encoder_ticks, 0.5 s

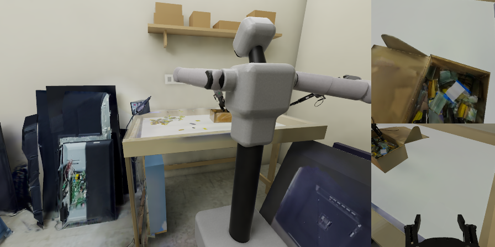R joints -75 47 84 -97 47 18 72, 257 -531 146, 71 39 -58, 48 -88 0, 70. L joints -96 19 100 -83 -76 50 -25, 463 -98 81, 10 -48 -87, -98 -20 0, 43. Camera -667 509 314, 94 -22 -27, -23 -97 0
1192,2584,3000,950,2582,2254,2864,70,958,2261,3183,1107,1185,2618,1764,43

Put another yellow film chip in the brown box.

1192,2584,3000,950,2582,2254,2864,70,861,2516,3241,906,1235,2573,1657,44
